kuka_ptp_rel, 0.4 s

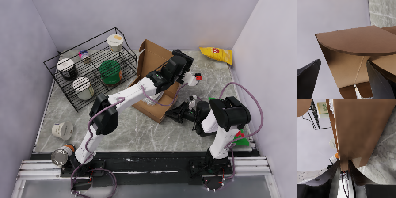R joints 8 107 15 70 -46 74, 272 -116 57, 52 81 -26, -14 -23 -96, 16. L joints -54 127 120 -16 -20 83, 449 -145 275, 80 -49 -36, -29 21 -93, 85. Camera -181 21 963, 51 -3 -86, -2 -100 2

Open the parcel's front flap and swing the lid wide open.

R: GRIP(15.3)
L: PTP_REL {A1 0.25, A2 7.70, A3 13.02, A4 -5.86, A5 0.18, A6 -0.72}
L: GRIP(86.0)
